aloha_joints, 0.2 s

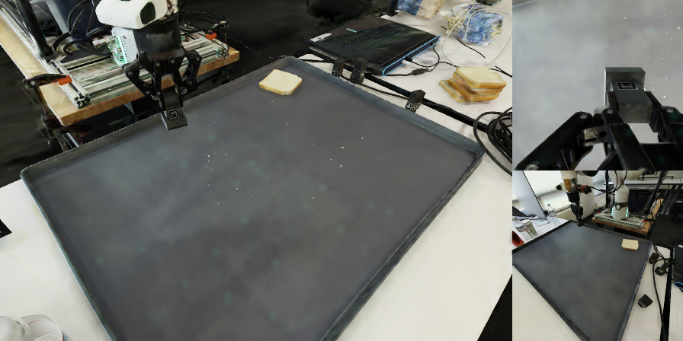R joints 0 -3 -20 -149 -2 147 -3, 407 -149 126, -2 0 -100, 25 97 0, 30. Camera 893 -380 466, -50 48 -72, 67 74 3
[-0.006, -0.056, -0.351, -2.603, -0.041, 2.560, -0.060, 0.34]

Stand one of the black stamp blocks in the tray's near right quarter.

[-0.046, -0.044, -0.400, -2.577, -0.025, 2.569, -0.175, 0.00]
